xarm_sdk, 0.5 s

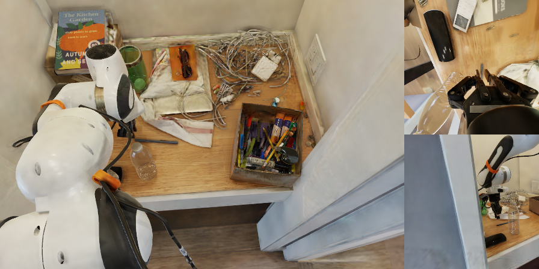R 686 123 76, -9 -1 -100, 99 -10 -9, 23. Camera 235 -110 943, 46 1 -89, 1 -100 0
arm.set_servo_cartesian([686.3, 122.8, 76.3, -175.0, 0.9, 84.6])
arm.set_gripper_position(222)

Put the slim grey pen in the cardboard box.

arm.set_servo_cartesian([693.8, 110.7, 56.2, -174.8, 0.2, 85.6])
arm.set_gripper_position(219)
